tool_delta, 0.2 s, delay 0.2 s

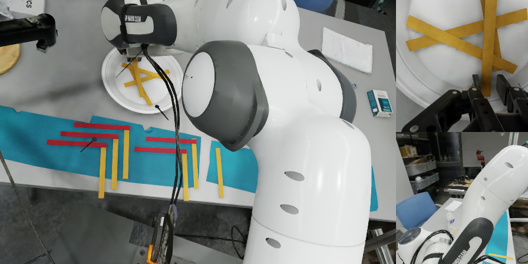R 91 840 572, 0 100 -1, -96 -1 -26, 27. Camera 865, 29 88 38, 95 -31 0

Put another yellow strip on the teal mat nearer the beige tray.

R500499501500499501499
